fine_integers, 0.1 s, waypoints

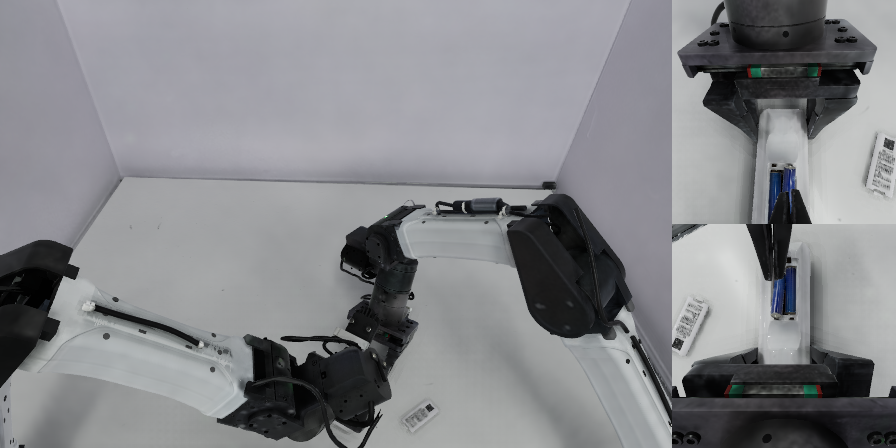R 240 -62 15, -42 19 -89, 49 87 -4, 50. L 179 -32 74, 62 -36 -69, -49 -87 2, 0. Camera -165 1 671, 76 0 -66, 1 -100 2
23960,-6181,1522,-6897,-25755,-1125,4995,17946,-3229,7373,26222,-6661,11066,0

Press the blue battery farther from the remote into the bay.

24164,-6403,1535,-6968,-25785,-1196,3970,19101,-4118,5358,26504,-7530,10532,0
